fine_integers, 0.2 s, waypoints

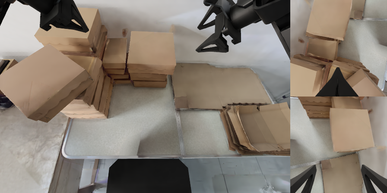R 565 -142 447, 31 53 -79, 95 -16 27, 79. L 565 197 476, 30 -43 -85, -95 -17 -25, 0. Base. Camera 218 25 692, 50 0 -86, 0 -100 0
56481,-14217,44733,-20600,-18992,-9273,7852,56503,19680,47563,21678,-19407,8046,0,0,0,0

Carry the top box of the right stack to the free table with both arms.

56468,-14194,44754,-20484,-19140,-9413,8004,56503,19664,47624,21551,-19480,8232,0,1931,-527,16
